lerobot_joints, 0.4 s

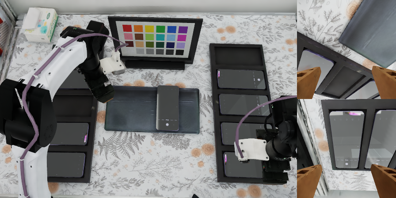R joints -1 69 46 -68 0 -90, 168 -309 92, -3 0 -100, 100 -2 -3, 87. L joints -16 127 106 -70 -1 41, 408 188 67, -2 0 -100, -83 -55 2, 91. Camera -6 -3 863, 42 3 -91, 2 -100 -2
{"right_j1.pos": -0.6, "right_j2.pos": 68.8, "right_j3.pos": 45.7, "right_j4.pos": -68.3, "right_j5.pos": -0.2, "right_j6.pos": -90.1, "right_grip.pos": 89, "left_j1.pos": -16.4, "left_j2.pos": 126.7, "left_j3.pos": 106.2, "left_j4.pos": -70.4, "left_j5.pos": -0.7, "left_j6.pos": 41.0, "left_grip.pos": 93}

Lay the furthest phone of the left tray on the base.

{"right_j1.pos": -0.6, "right_j2.pos": 68.8, "right_j3.pos": 45.7, "right_j4.pos": -68.3, "right_j5.pos": -0.2, "right_j6.pos": -90.1, "right_grip.pos": 91, "left_j1.pos": -9.4, "left_j2.pos": 125.2, "left_j3.pos": 107.0, "left_j4.pos": -69.8, "left_j5.pos": -0.6, "left_j6.pos": 65.0, "left_grip.pos": 93}
